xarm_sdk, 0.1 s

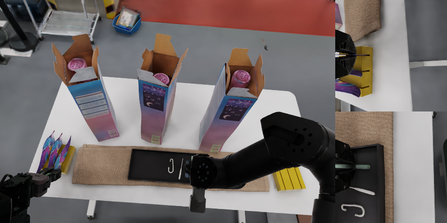R 417 -147 30, 31 -3 -95, 9 100 0, 7. L 398 377 55, 56 -10 -82, 17 99 -1, 1. Camera 156 2 937, 50 -5 -86, -1 -100 5
right.set_servo_cartesian([416.8, -147.4, 30.3, -179.9, 17.9, 175.1])
right.set_gripper_position(61)
left.set_servo_cartesian([398.1, 376.7, 54.9, -179.4, 35.0, 170.7])
left.set_gripper_position(11)

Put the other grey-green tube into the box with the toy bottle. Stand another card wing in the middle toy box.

right.set_servo_cartesian([416.4, -147.3, 30.3, -179.9, 17.9, 175.1])
right.set_gripper_position(0)
left.set_servo_cartesian([399.3, 380.9, 54.9, -179.7, 35.0, 170.9])
left.set_gripper_position(0)
